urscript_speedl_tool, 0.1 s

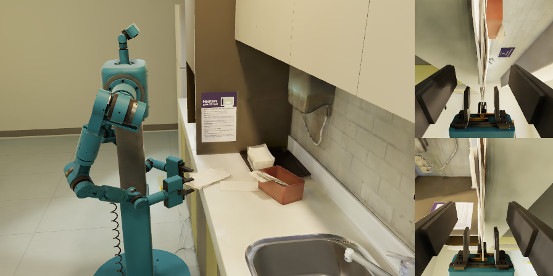R -82 881 1720, 76 0 65, 0 100 -1, 54. L -88 878 1821, 79 -1 -61, -1 -100 1, 55. Camera 884, 0 34 94, 100 0 0

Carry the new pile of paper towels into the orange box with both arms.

speedl(in_tool([0.006, -0.003, 0.023, 0.00, 0.00, 0.00]), a=5) # right
rq_move(63) # right
speedl(in_tool([-0.002, -0.004, 0.021, 0.00, 0.00, 0.00]), a=5) # left
rq_move(63) # left
